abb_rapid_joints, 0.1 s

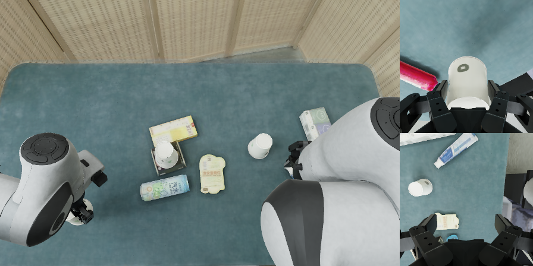R joints 1 -40 1 -153 0 112 45, 329 -240 314, -1 -1 -100, -100 -2 1, 85. L joints 0 -17 -2 -163 16 132 -20, 297 278 136, -21 22 -95, -63 -78 -4, 60. Camera 235 -37 870, 35 -2 -93, 0 -100 2
T_ROB_R: MoveAbsJ [1.0,-40.2,1.1,-152.9,0.4,111.8,45.1], vmax, fine, tool0;
T_ROB_R: g_MoveTo 84.9;
T_ROB_L: MoveAbsJ [0.1,-17.3,-1.6,-163.3,15.9,131.7,-20.0], vmax, fine, tool0;
T_ROB_L: g_MoveTo 60.0;

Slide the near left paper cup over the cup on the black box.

T_ROB_L: MoveAbsJ [-2.4,-23.9,-1.5,-163.2,11.2,125.0,-17.0], vmax, fine, tool0;
T_ROB_L: g_MoveTo 59.9;
